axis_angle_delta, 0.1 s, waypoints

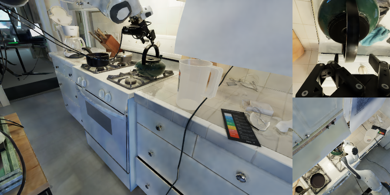R 869 -91 230, 62 9 -78, -12 99 1, 70. Camera 143 -756 354, 65 60 -47, 69 -73 2

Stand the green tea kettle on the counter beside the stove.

position: 2.9 0.0 -1.2; rotation: -0.40 -0.92 0.05 1.9; gripper: 7.1
